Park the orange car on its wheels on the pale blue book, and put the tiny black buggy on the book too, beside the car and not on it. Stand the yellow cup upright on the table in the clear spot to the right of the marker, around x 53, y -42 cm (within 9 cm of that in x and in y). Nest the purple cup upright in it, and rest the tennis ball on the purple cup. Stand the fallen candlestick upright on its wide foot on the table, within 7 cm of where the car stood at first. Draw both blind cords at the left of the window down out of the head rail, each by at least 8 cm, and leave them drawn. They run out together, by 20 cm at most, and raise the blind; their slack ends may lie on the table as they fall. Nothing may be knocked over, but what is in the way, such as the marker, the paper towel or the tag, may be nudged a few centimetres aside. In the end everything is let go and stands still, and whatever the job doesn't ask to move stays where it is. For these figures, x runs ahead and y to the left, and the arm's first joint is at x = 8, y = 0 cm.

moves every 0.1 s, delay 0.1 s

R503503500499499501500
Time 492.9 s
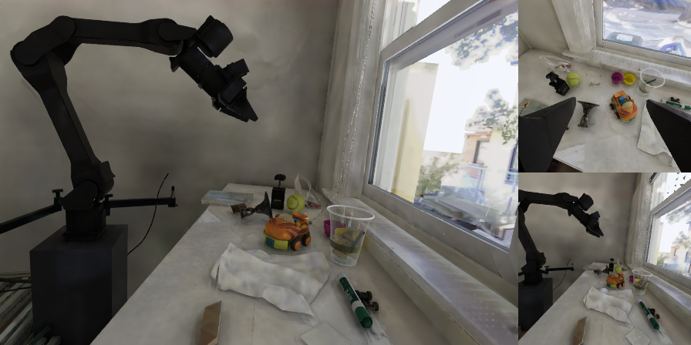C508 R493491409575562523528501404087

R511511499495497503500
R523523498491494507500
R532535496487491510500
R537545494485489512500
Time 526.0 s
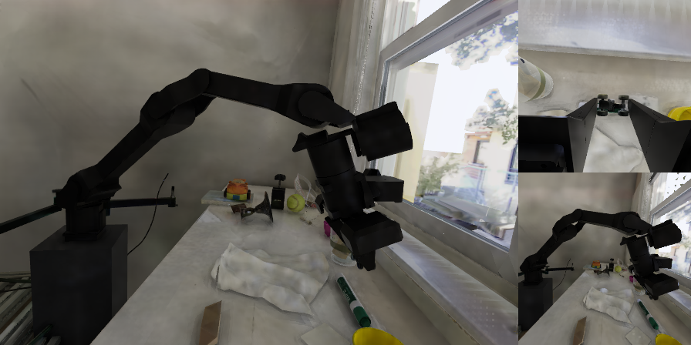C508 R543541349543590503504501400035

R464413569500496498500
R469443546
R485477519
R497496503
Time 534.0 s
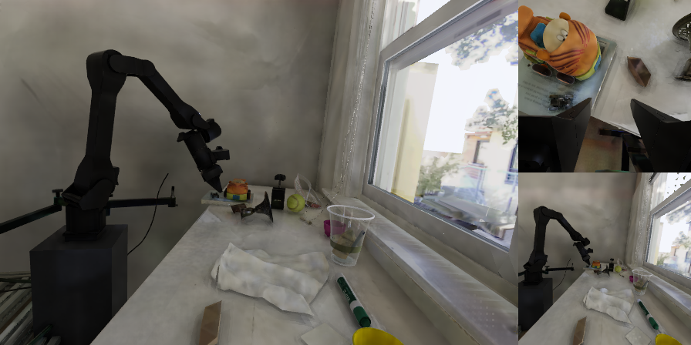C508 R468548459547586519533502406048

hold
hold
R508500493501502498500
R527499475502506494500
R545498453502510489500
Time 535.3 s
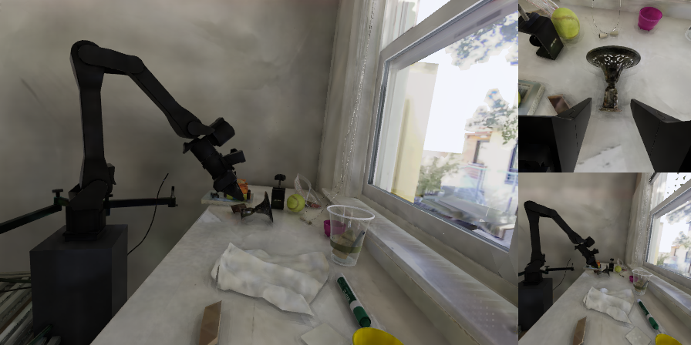C508 R490546432567574510514500401048

R503504500
R507509500
R508512500499501500500
R509512500
R508512500
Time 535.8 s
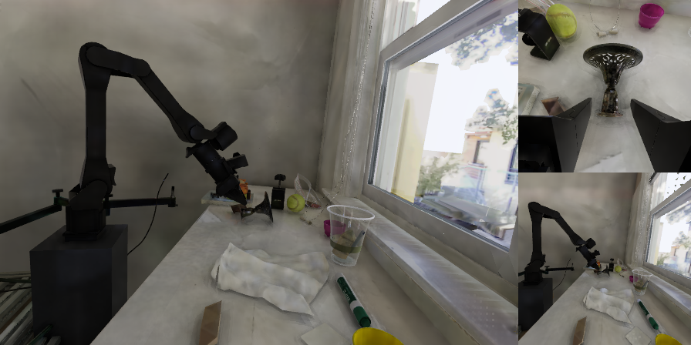C508 R492549432567574509513500401048

R508512501500501500500
R507512501
R507511501
R507509501
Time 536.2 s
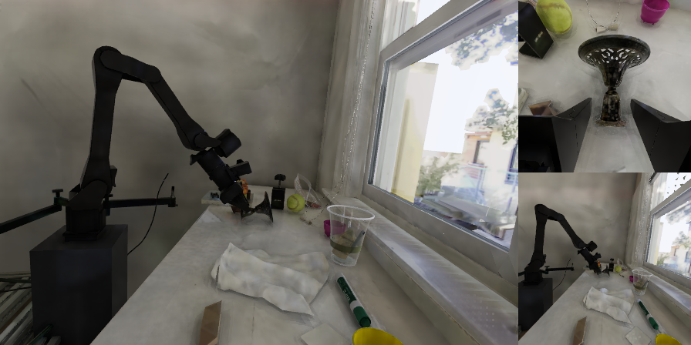C508 R495554432567574508512500401048

R505507501
R503504501
R502503501
R501502501500500500460
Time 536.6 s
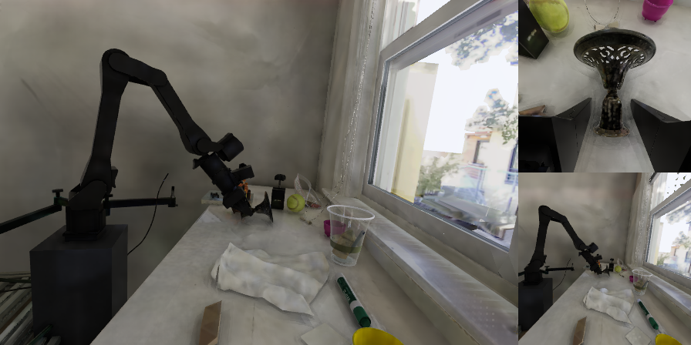C508 R497557432567574508512500401048

R500501500500500500460
R500500500500500500467
R500500500500500501481
R501500500500500500482
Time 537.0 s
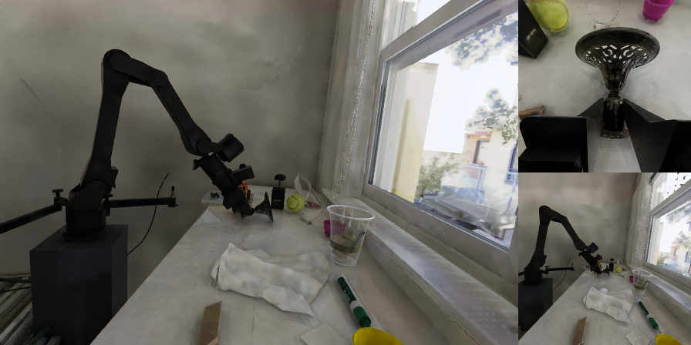C508 R497557432567574508512500401019

R500500500500500500482
R499495500
R500489500
R500485500
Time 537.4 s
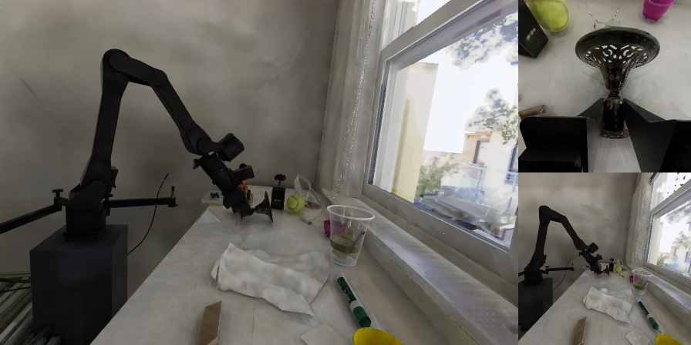C508 R497556432567574508512500401019

R501484500
R501484500
R501484500
R500484500
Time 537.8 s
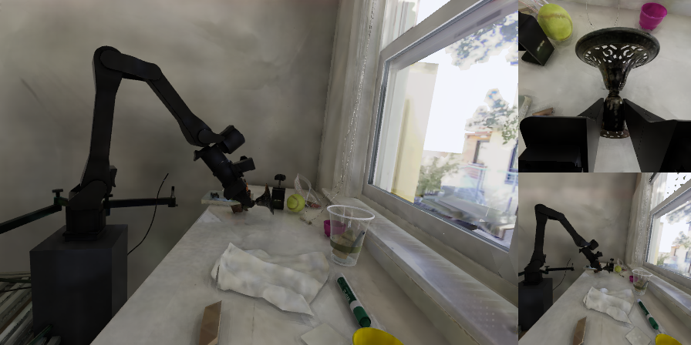C508 R497550432567574508512500401019

R500483500
R500483500
R500484500
R500484500
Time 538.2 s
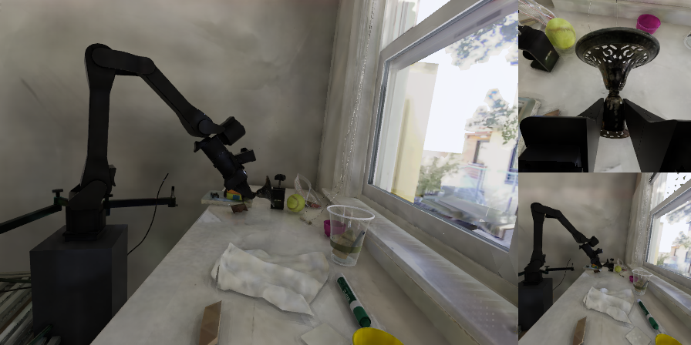C508 R497544432567574508512500401019

R500484500
R500490500
R500490500
R500487500
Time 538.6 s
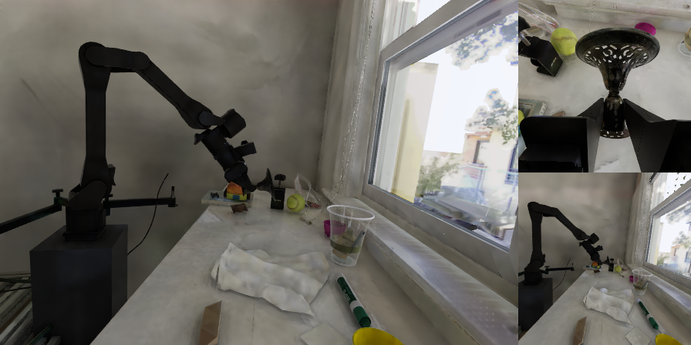C508 R497539432567574508512500401019

R501483501
R500484500
R500490500
R501495500484483498490
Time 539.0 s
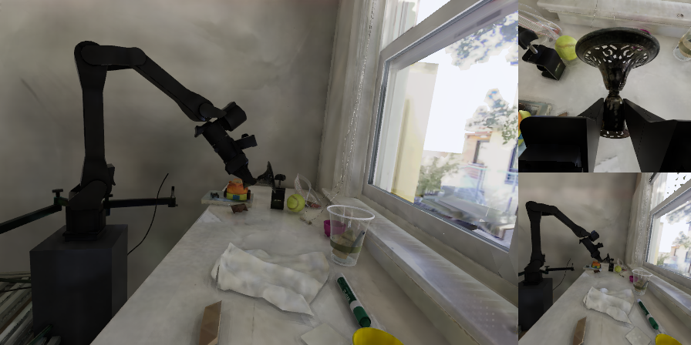C508 R497534432567574508512500401019

R501499500468466496490
R500499500460457495490
R500500500461458495490
R500500500461458495490
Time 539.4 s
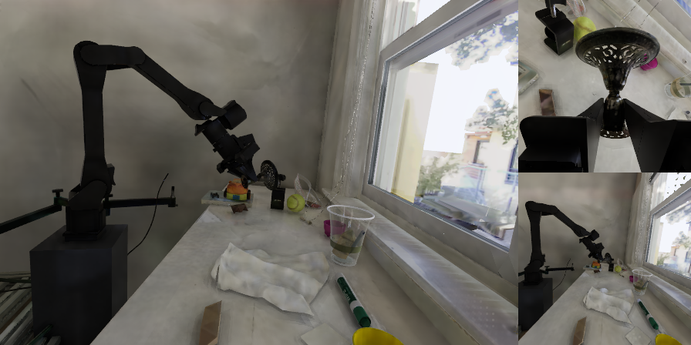C508 R497533432567574508552461424019

R500499500460458495490
R500499500460458495490
R500499500460458495490
R500499500461458495490
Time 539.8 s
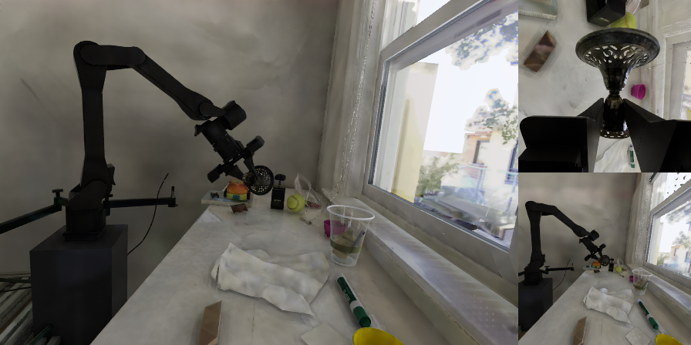C508 R497533431567574508574434494019

R500500499460458495490
R500499500461458495490
R500499500461458495490
R500499500476475497490
